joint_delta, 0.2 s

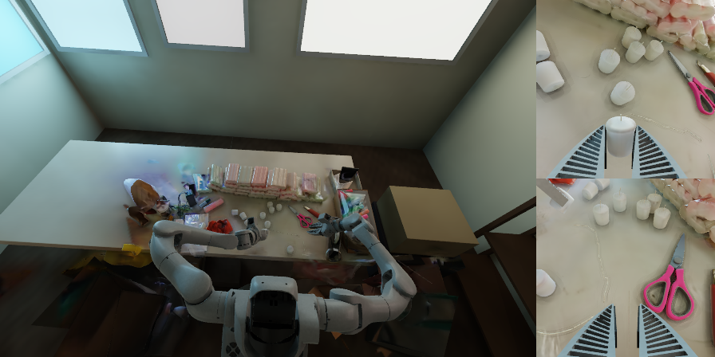R joints -25 -70 -37 -99 29 -28 54, 516 -232 71, 23 55 -80, 92 -38 0, 28. L joints -34 55 124 -135 -127 -21 50, 475 48 79, 51 -27 -82, 8 -93 36, 35. Camera -114 29 1327, 63 1 -78, 6 -100 3

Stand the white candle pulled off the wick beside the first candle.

R500500500500500500500502 L513502526479568477504494
